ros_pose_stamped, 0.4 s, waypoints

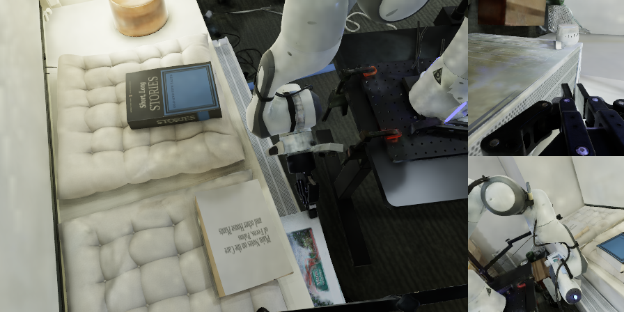R 341 207 -142, -9 91 -41, -8 41 91, 8. Camera 589 486 749, -6 -47 -88, -99 13 0
pose: {position: {x: 0.3411, y: 0.2070, z: -0.1421}, orientation: {x: 0.056, y: -0.839, z: -0.541, w: 0.015}}
gripper: {position: 0.0082}

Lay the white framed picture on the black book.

pose: {position: {x: 0.3316, y: 0.1373, z: -0.0543}, orientation: {x: 0.054, y: -0.781, z: -0.620, w: 0.046}}
gripper: {position: 0.0005}
